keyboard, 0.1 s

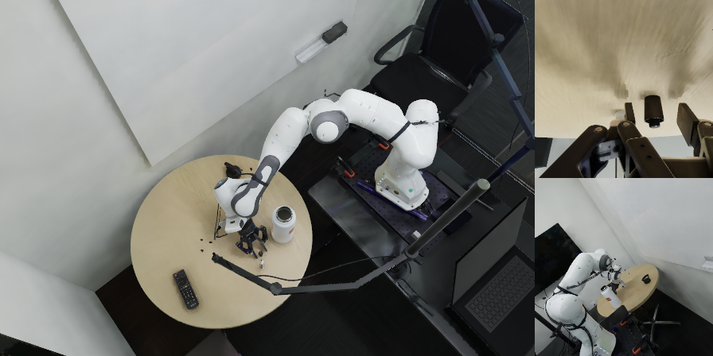R -28 1561 462, 43 71 -56, 80 -1 60, 44. Camera 1582, 0 89 46, 100 0 0

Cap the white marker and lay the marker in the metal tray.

> w1
